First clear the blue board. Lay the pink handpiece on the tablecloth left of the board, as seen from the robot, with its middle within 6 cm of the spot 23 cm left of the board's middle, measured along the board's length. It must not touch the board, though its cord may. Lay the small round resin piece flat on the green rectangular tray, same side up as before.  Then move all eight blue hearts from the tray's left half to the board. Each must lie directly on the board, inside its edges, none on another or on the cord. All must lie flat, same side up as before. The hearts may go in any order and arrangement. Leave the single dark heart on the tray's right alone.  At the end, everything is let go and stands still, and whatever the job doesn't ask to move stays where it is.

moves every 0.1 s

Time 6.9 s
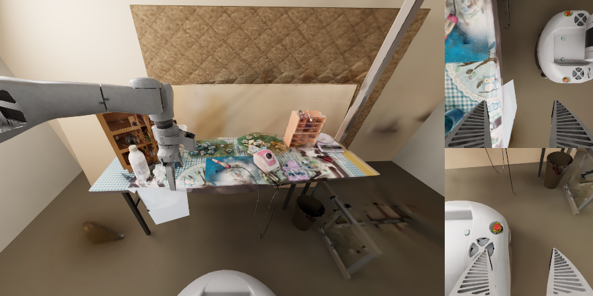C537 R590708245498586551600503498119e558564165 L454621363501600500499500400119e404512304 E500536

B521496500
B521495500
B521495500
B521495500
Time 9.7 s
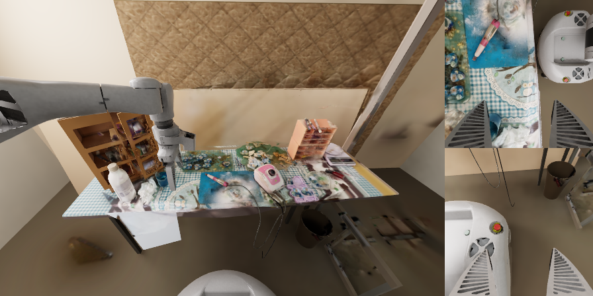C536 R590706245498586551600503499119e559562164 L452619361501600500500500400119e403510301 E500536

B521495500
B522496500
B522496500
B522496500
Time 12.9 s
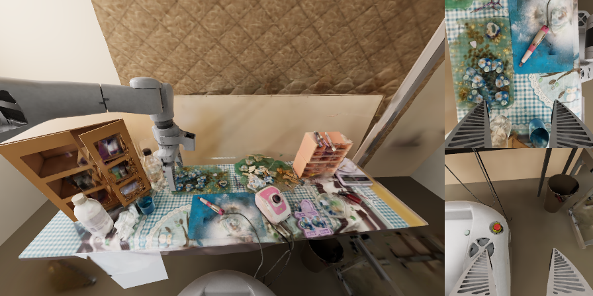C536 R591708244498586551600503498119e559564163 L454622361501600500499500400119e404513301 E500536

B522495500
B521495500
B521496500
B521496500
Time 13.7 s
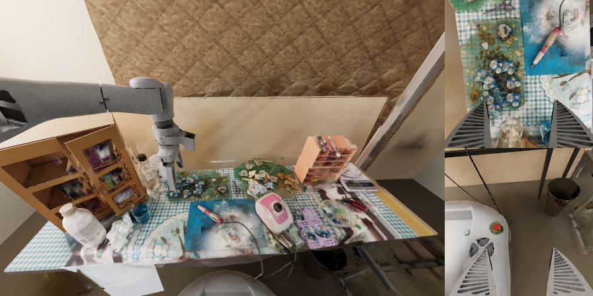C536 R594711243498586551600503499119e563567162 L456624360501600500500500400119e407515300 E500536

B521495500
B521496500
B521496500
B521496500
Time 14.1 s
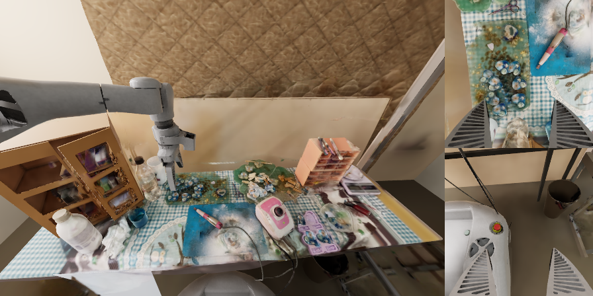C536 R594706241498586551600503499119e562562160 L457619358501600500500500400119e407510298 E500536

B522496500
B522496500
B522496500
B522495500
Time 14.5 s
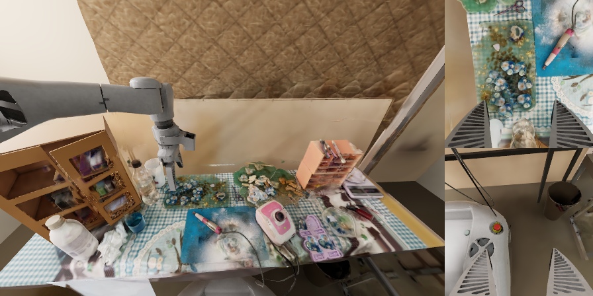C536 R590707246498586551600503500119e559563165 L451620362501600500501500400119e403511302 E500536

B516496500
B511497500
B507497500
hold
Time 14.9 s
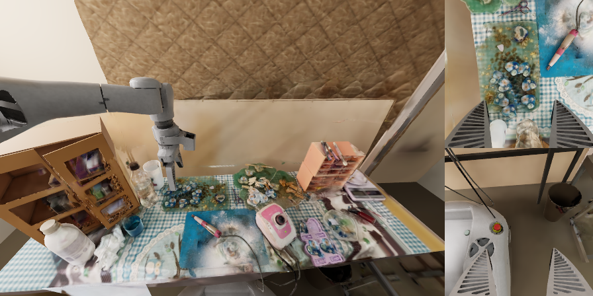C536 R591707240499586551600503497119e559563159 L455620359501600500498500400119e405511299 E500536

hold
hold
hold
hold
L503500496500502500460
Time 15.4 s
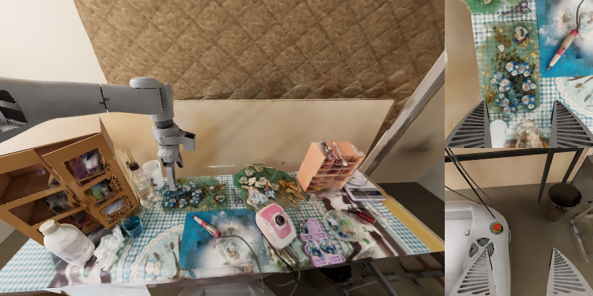C536 R591707240499586551600503497119e559563159 L456620358501600500498500400109e405511299 E500536

L507500492500504500460
L517505482500509500460
L524510474501513500473e502491500
L533520464500519500482e506492503
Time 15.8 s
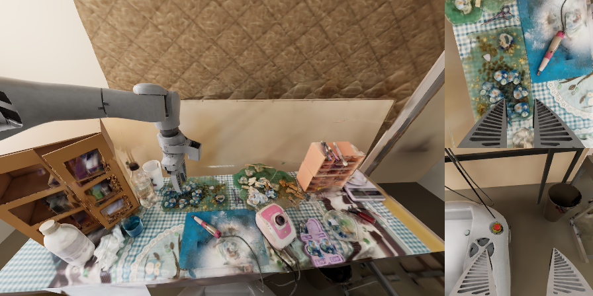C536 R591707240499586551600503497119e559563159 L463624349500600500484500401048e406510300 E500536

L542521461501523499500
L546531454500524499500
L545539451499525500500
L539536458499522500500e525510519
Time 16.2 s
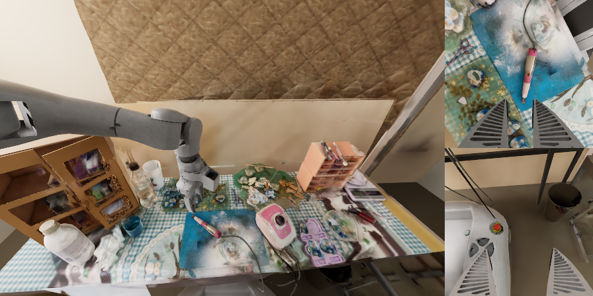C536 R591707240499586551600503497119e559563159 L479636332501600500454500411046e411513304 E500536

L534530465500518500500e525507517
L524518477500512500500
L515512484500507500500
L506507494500503500500
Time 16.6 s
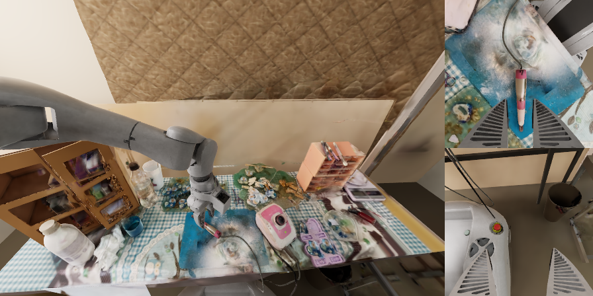C536 R591707240499586551600503497119e559563159 L487643323501600500441500419046e418515308 E500536

L502503497
hold
hold
L499503501500501500495
L497505502500500500495
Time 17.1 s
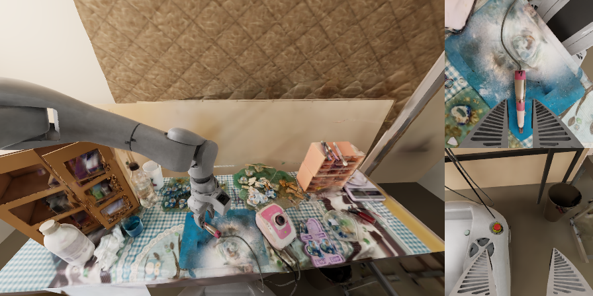C536 R591707240499586551600503497119e559563159 L487644323500600500441500419043e418516309 E500536

L497510502500500499491
L498514502500500499494
L500516500
L501515500
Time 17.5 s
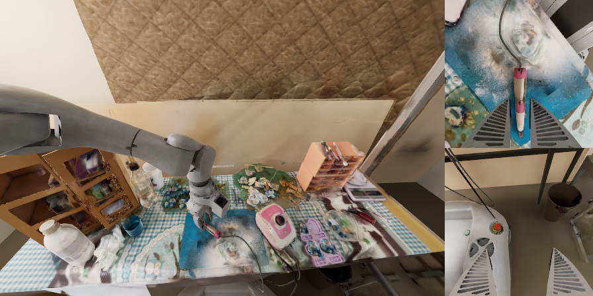C536 R591707240499586551600503497119e559563159 L486649324501600500442500419035e418519309 E500536

L501513499
L501510500
L501506500
L501503500
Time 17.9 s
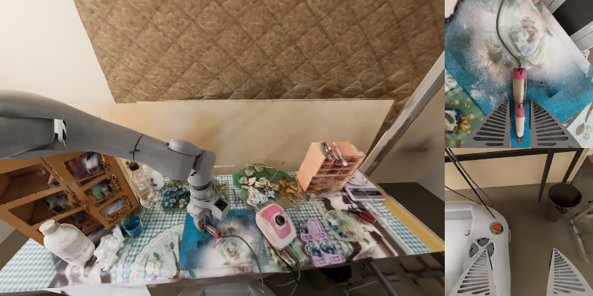C536 R591707240499586551600503497119e559563159 L486652324501600499442500419035e419521309 E500536

L502502500500501500495
L502501500501501500495
L501501500500500500490
L499501500500500500490
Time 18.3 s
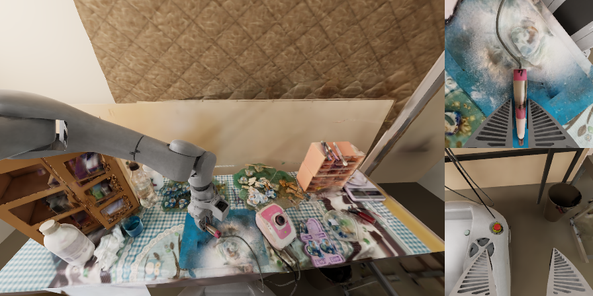C536 R591707240499586551600503497119e559563159 L486652324501600500441501419024e419521310 E500536

L499500500500500500490
L500500499500500500490
L501500500500500500490
L500500501500500500495
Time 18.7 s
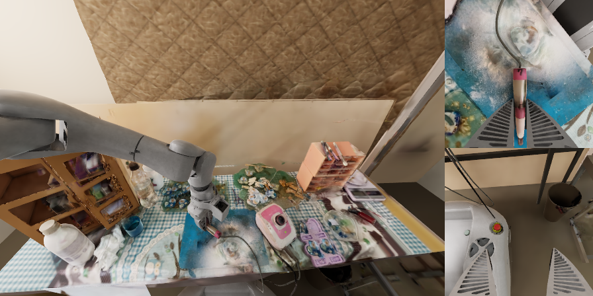C536 R591707240499586551600503497119e559563159 L486652324501600500441500419019e419521310 E500536

L500500501500500500495
L500500501500500500495
L500500500500500500505
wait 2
L500495500
L500489500
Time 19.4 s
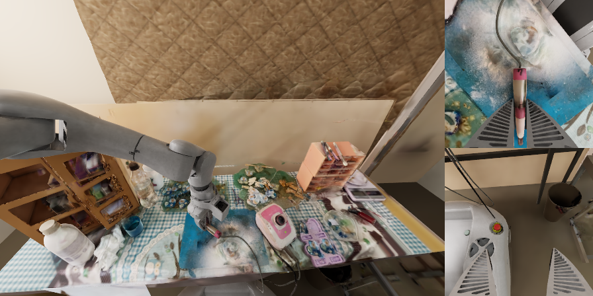C536 R591707240499586551600503497119e559563159 L486651324501600500441501420019e418520309 E500536

L498478500
L495470499500501500500
L485474498500505500500
L477481496500509500500
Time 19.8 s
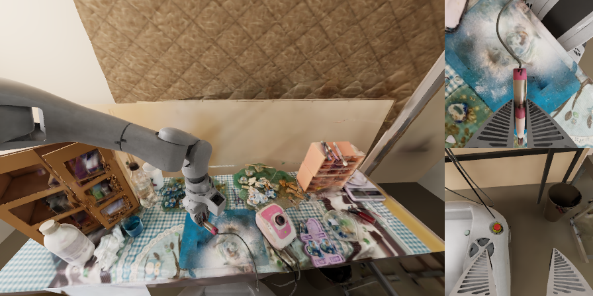C536 R591707240499586551600503497119e559563159 L482643323501600500437500423019e413514305 E500536

L464489495500515500500
L456494494500519500500e465480467
L450495493500521499500e461483460
L449493496502522499500
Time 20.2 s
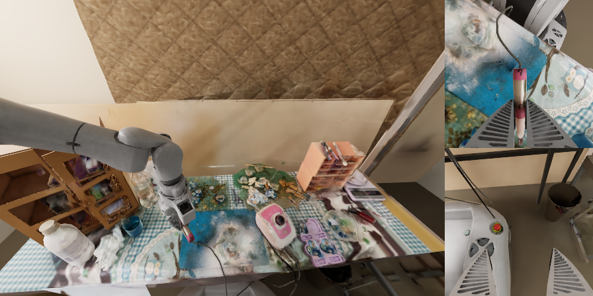C536 R591707240499586551600503497119e559563159 L463642319500600499417499444019e400508293 E500536

L454494496501519499500
L461497495500516499500
L472506498501511499500
L481513499501507499500e497496493
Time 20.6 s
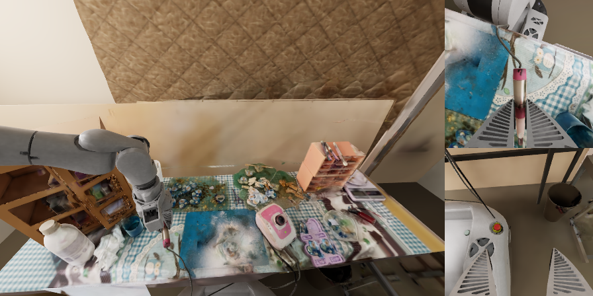C536 R591707240499586551600503497119e559563159 L449643317500600500408500461019e389510280 E500536

L492518499500503499500e507492508
L497515508
L499515504
L499515500
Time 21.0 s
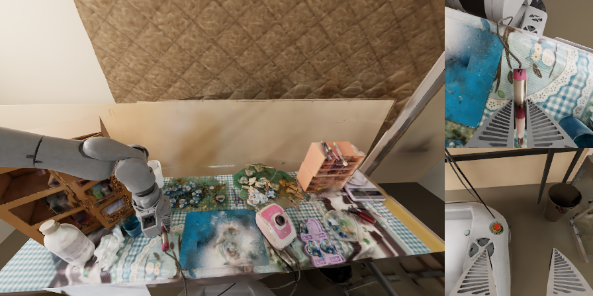C536 R591707240499586551600503497119e559563159 L447650317501600500407501464019e392508283 E500536

L500510500
L500505500
L500502502500500500521
L500501502500500500521e503497503
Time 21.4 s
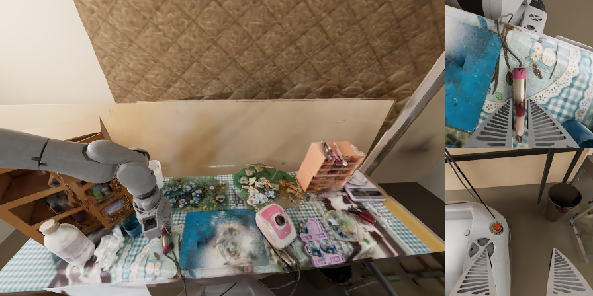C536 R591707240499586551600503497119e559563159 L446652317501600499407500464027e393509285 E500536

L501500501500500500513
hold
hold
hold
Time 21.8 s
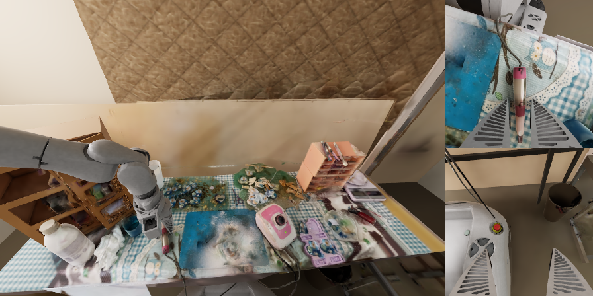C536 R591707240499586551600503497119e559563159 L446652317500600499407500464039e393509285 E500536

hold
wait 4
L500495500
L500490500
L498481499
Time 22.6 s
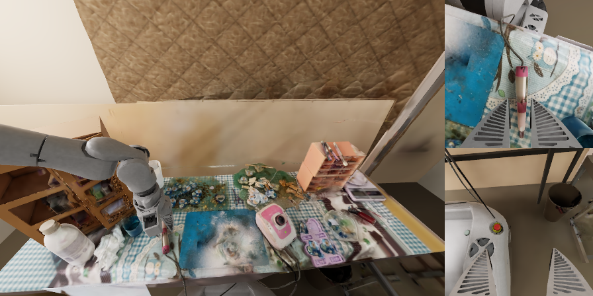C536 R591707240499586551600503497119e559563159 L447649318501600500407501463039e393507284 E500536

L499474498
L507478498500500500500
L513486498500499500500
L526493496501497500520e516487518
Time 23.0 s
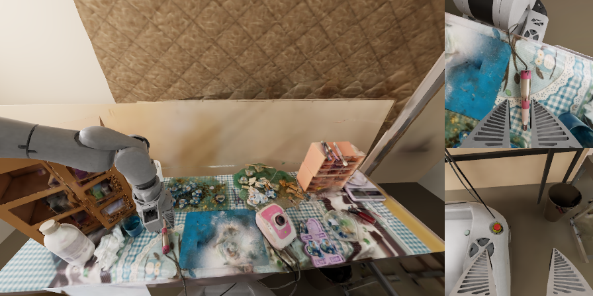C536 R591707240499586551600503497119e559563159 L452642317502600499408501462043e393504284 E500536

L536498492500496501520e525488529
L549501489500496501511
L558504485499495501500
L561506480498494501500
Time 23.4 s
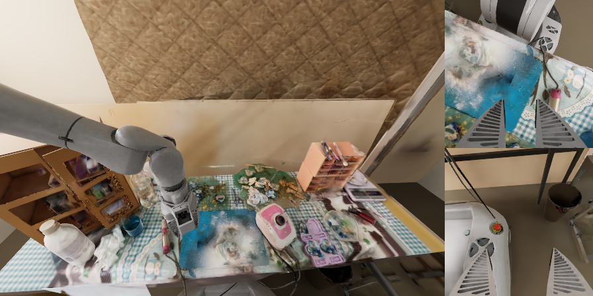C536 R591707240499586551600503497119e559563159 L473640314502600501411502454058e408502297 E500536

L561506480499494501500
L560509480499495501500
L560512481499495501500
L552517484499495501500
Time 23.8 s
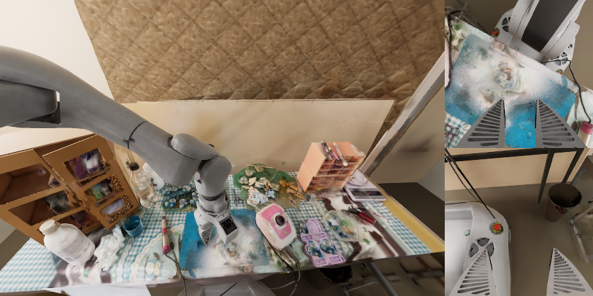C536 R591707240499586551600503497119e559563159 L495641309502600501415502447058e427507310 E500536

L543521485499496501500
L529517489
L519512492499499500500
L509506496
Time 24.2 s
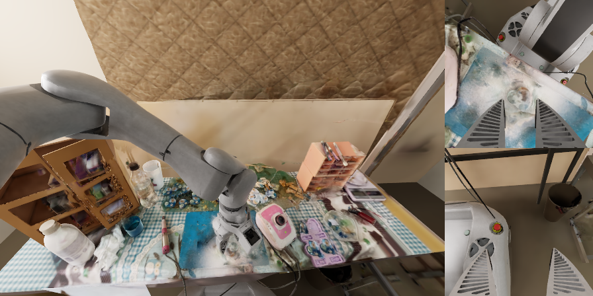C536 R591707240499586551600503497119e559563159 L508647304501600500418501443058e441515315 E500536

L503503498
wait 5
L500502500
L500504500500499500500
L500507501
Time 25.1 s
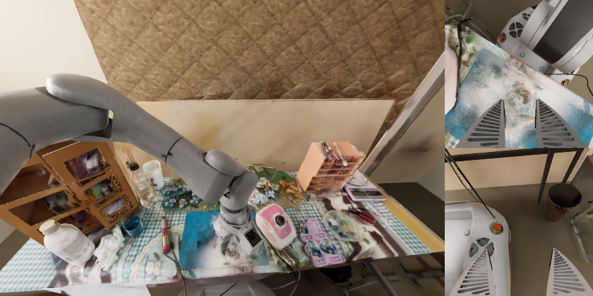C536 R591707240499586551600503497119e559563159 L509649304501600500418501442058e442517316 E500536

L499509500
L499509500
L500508501
L500507501
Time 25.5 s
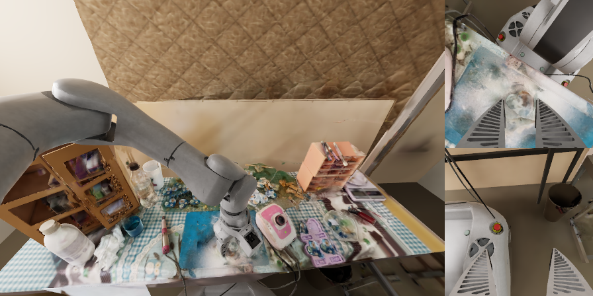C536 R591707240499586551600503497119e559563159 L509652304501600500419500442058e443519316 E500536

L500506501
L501503501
L501502501
L501501501500500500495
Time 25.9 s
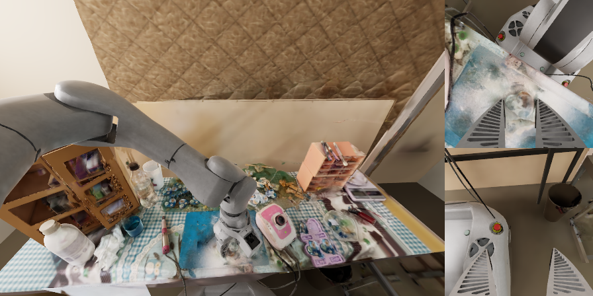C536 R591707240499586551600503497119e559563159 L509653304501600500419500442057e443520316 E500536

L501501501500500500495
L500500500500501500494
L500500500500501500494
L500500500500501500495
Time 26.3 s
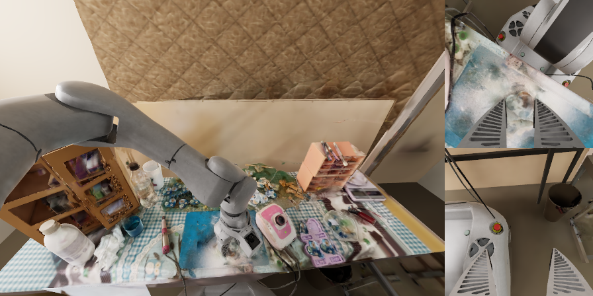C536 R591707240499586551600503497119e559563159 L509653304501600500419500442052e443520316 E500536

L500500500500500500494
L499500500500500500507
hold
hold
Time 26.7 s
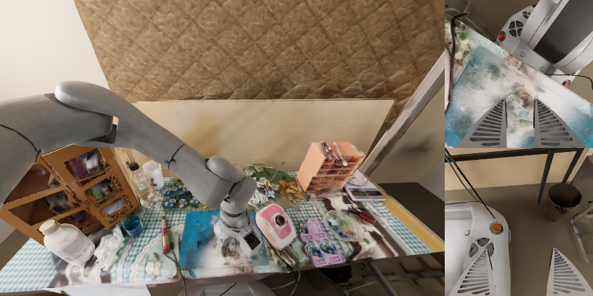C536 R591707240499586551600503497119e559563159 L509653304501600500419501442052e443520316 E500536

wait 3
L500495500
L500490500
L499483504500498500500
L496480507499496500500
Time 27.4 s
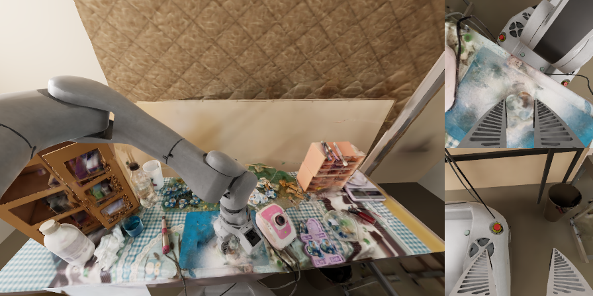C536 R591707240499586551600503497119e559563159 L509648305501600500419501441052e441517316 E500536

L489487522500490500500
L484494533500485500500
L477498549500477500500
L471499560500472500500
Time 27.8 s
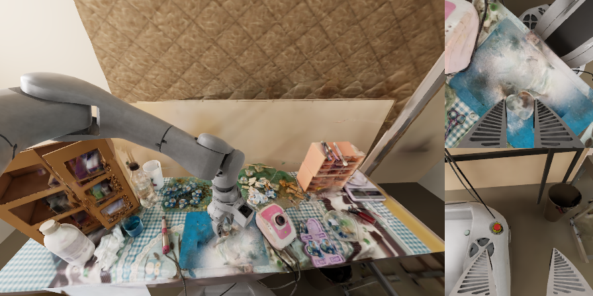C536 R591707240499586551600503497119e559563159 L502645321501600501435501424052e434516314 E500536

L467501564499469500500
L467502563499469500500
L471503555499473500500
L475504546499477500500
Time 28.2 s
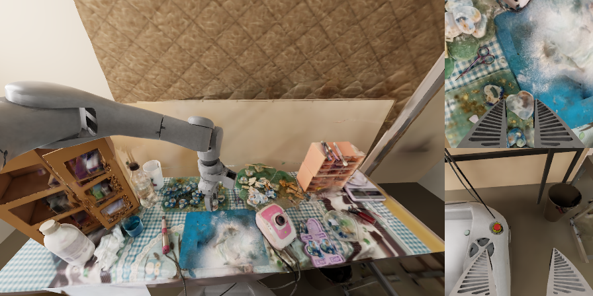C536 R591707240499586551600503497119e559563159 L491645346501600501469502405052e428519313 E500536

L483510530499484500500
L489516518499490500500
L497516506499495500500
L502514501
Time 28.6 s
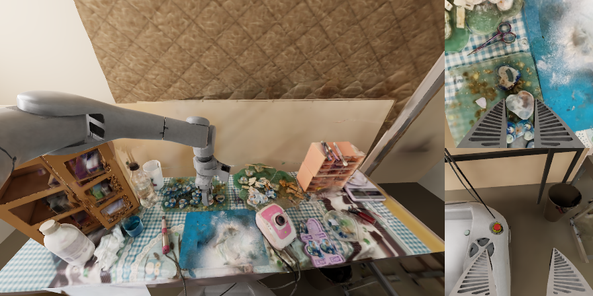C536 R591707240499586551600503497119e559563159 L487650353500600501481501402052e429522314 E500536

L503510498
L503506499
L502503499499500499514
L502502500500500499509
